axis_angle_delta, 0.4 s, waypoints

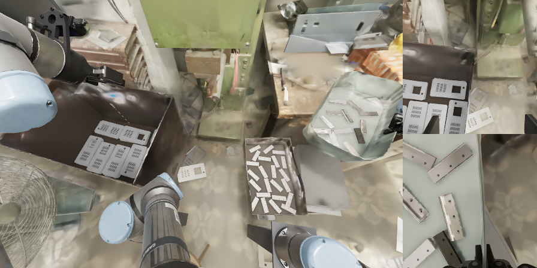R 458 -633 147, 19 10 -98, -47 -87 -18, 6. L 373 352 430, 49 0 -87, 0 -100 0, 88. Camera 64 -9 760, 44 15 -88, 15 -98 -9

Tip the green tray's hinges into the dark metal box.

right position: -15.4 2.4 -4.1; rotation: -0.09 -0.01 -1.00 23.8; gripper: 0.0
